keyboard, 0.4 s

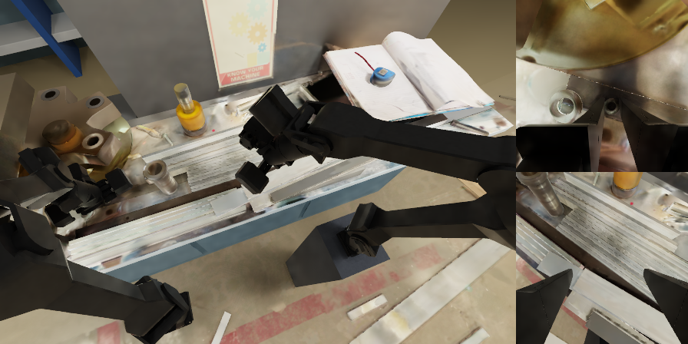R -6 454 287, -46 83 31, 55 -1 84, 86. L -441 583 235, -22 93 28, 80 0 60, 15. Camera 597, 0 87 49, 100 0 0

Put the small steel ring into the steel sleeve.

L> d15 r43 w7 k3 l3 x15
